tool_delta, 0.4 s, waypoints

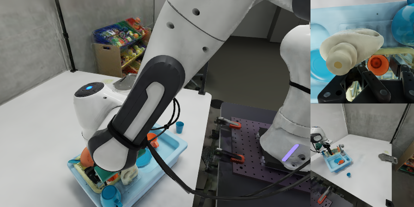R -144 542 355, 2 100 2, -75 2 -66, 54. Camera 640, 0 57 82, 100 0 0

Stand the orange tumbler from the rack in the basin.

R497504502497500500447
